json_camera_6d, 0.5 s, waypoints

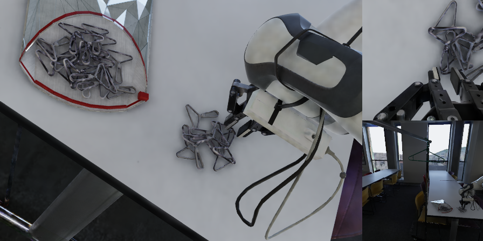R 97 11 942, -47 44 77, -83 -52 -21, 23. Camera 696, 47 -44 -76
{"arm": {"position": [0.097, 0.011, 0.942], "rotation": [-0.310, 0.731, -0.607, -0.825, -0.524, -0.209], "gripper": 0.023}}

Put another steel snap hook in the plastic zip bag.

{"arm": {"position": [0.096, 0.011, 0.942], "rotation": [-0.310, 0.731, -0.608, -0.825, -0.525, -0.210], "gripper": 0.000}}
